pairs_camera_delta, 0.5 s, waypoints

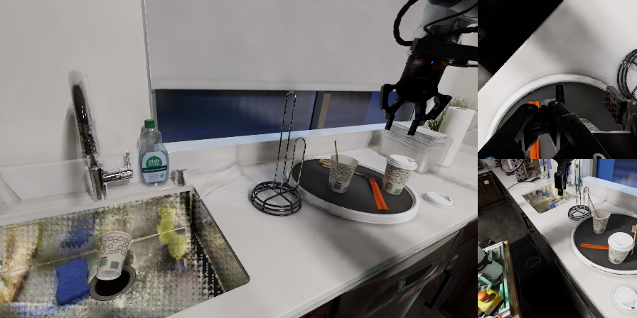R 387 -73 557, -23 95 23, -93 -28 25, 44. Camera 421, 7 -92 -40

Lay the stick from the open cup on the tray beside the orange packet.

position x=-52 y=+15 z=+184 rotation rx=-19.7 ry=+24.9 rz=+17.8 grip=+1
